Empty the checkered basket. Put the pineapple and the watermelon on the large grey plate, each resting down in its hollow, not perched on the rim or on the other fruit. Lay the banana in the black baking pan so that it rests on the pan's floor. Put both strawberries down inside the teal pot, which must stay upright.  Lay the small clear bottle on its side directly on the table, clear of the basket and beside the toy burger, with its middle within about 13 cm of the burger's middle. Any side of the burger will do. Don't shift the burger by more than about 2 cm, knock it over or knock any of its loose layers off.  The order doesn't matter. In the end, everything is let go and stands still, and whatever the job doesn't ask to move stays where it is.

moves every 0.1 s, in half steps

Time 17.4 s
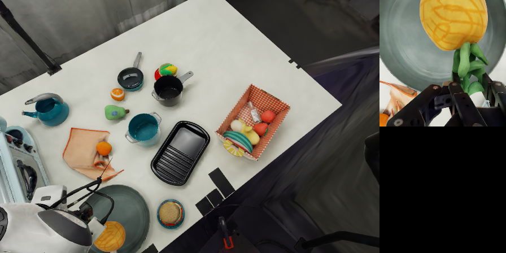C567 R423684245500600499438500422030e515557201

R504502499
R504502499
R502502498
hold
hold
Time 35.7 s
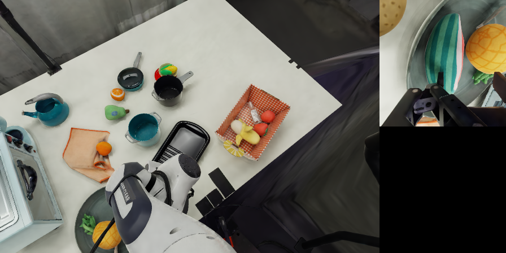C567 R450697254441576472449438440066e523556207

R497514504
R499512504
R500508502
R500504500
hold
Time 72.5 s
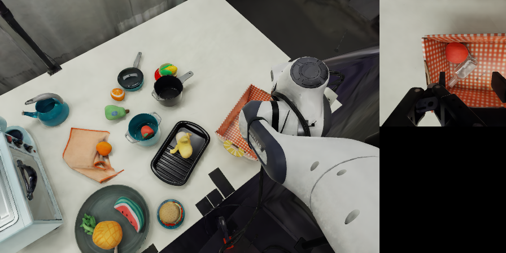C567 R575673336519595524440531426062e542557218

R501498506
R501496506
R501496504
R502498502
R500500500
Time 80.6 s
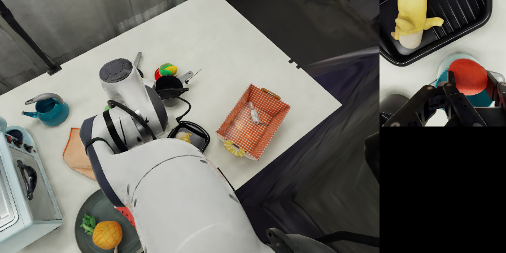C567 R467682318503600499415502447041e516565223

R465516529501506506490
R472508528501506506490
R472508524501504506490
R474510522501504506490
R479512521499504506490
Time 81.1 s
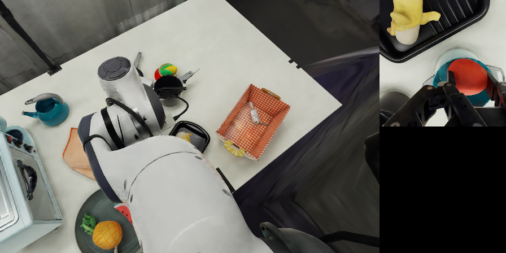C567 R464682320501600500414501448041e515566224

R483510516
R490508511
R495502505
hold
R500496498
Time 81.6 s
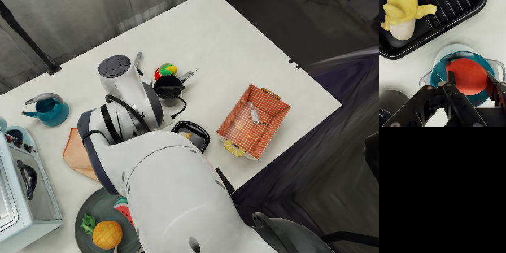C567 R463684322500600499414499449041e514568227

R502496498
R503496496
R503496496
R503498496
R503498496
R503498496
R503498496
R495498509
R487498522
R476504541
R467514556
R467538558
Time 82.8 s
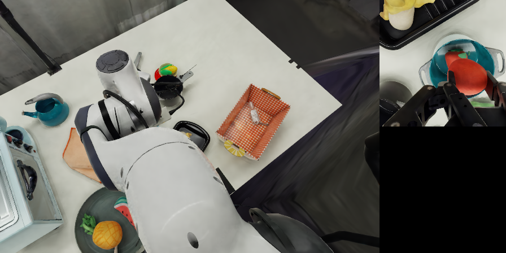C567 R460683326498600501414499450041e513570228

R470558554
R475574543497498495490
R481580534
R486576526
R489570521
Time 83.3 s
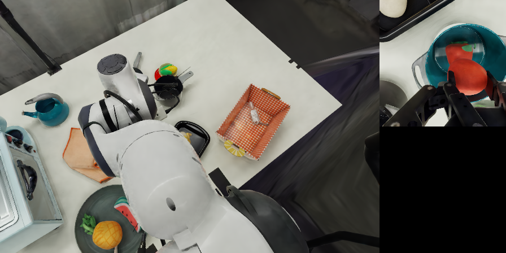C567 R457694331500600500414500450041e508577235

R492554515
R495542509
R500528500
R505526491
R508526487
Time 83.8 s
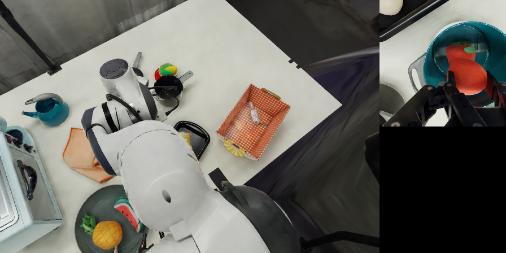C567 R457698332500600500414500450041e507579237

R510526485
R505526491
R502528498
R502530498
R500534502
R497538506
R495540509
R495546509
R495552509
R495554509
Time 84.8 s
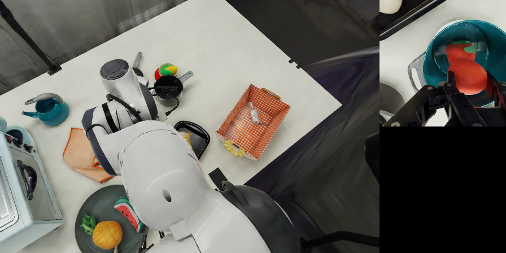C567 R457698332499600501414500450040e508579237

R497554508
R497554508
R497554508
R497554506
R497554506
R497552506
R497552506
R497552504
R499552504
R499552504
R499552504
R499552504
R500552502
R500500500500500500490
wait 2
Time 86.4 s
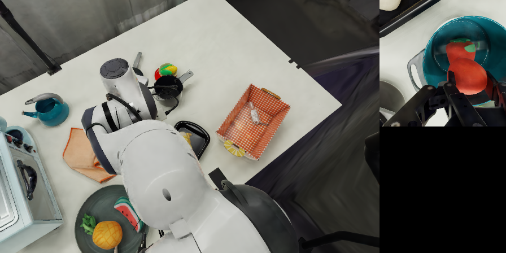C567 R456698333499600501413500450040e507580237

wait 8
R501492496498486498490
R501482492496474497490
R500478488496454497490
R500476484497440495490
R504476484497428495490
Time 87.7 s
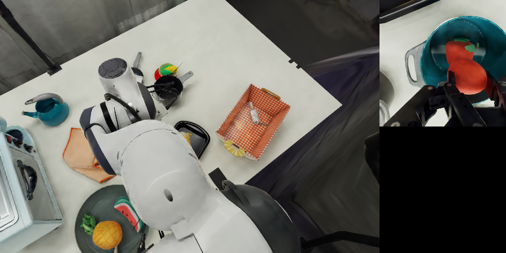C567 R455697332498600500426499433040e508579237

R508480485499424496490
R510482485499420496490
R513486484499420496490
R511486479499420496490
R511486479499420496490
